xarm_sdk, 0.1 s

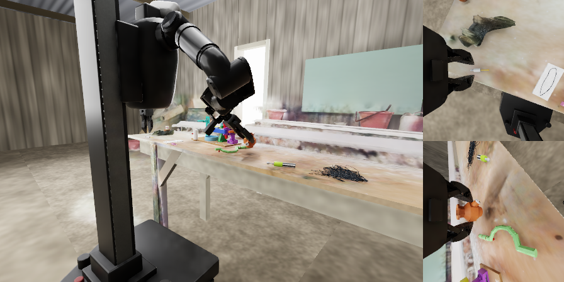R 349 -330 70, 59 -39 -70, 55 83 0, 58. L 314 480 46, 0 -1 -100, -97 -22 0, 32. Camera -577 -840 258, 76 62 -18, 63 -77 0
right.set_servo_cartesian([348.7, -329.7, 69.6, 179.8, 45.5, 146.3])
right.set_gripper_position(534)
left.set_servo_cartesian([314.4, 480.1, 45.9, 179.9, -0.3, -77.0])
left.set_gripper_position(291)

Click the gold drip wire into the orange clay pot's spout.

right.set_servo_cartesian([348.7, -329.5, 69.5, 179.8, 45.5, 146.3])
right.set_gripper_position(407)
left.set_servo_cartesian([312.5, 481.4, 45.8, 179.9, -0.2, -77.0])
left.set_gripper_position(285)
